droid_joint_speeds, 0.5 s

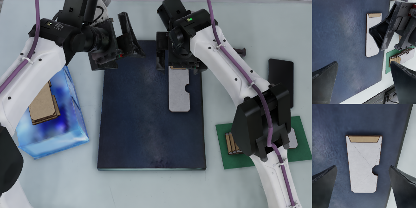R joints 30 140 132 -66 8 28, 447 -56 76, 31 2 -95, 2 -100 -1, 83. L joints -19 110 95 -40 20 -34, 421 84 177, 42 -50 -76, 3 -83 56, 84. Camera -4 2 880, 39 1 -92, 2 -100 0

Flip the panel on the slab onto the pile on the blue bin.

[0.00, -0.02, -0.16, 0.14, 0.00, 0.01, 0.01, 0.00, 0.00, 0.00, 0.00, 0.00, 0.00, 0.02]
